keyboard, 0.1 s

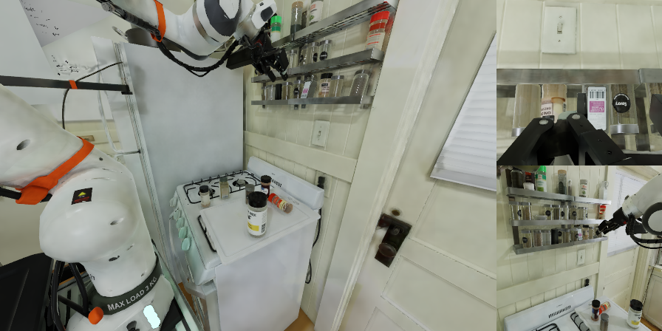R 114 -95 658, 63 60 49, -61 -1 80, 54. Camera 500, 0 36 93, 100 -1 0

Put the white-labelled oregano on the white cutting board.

> d6 r22 w2 i2 l2
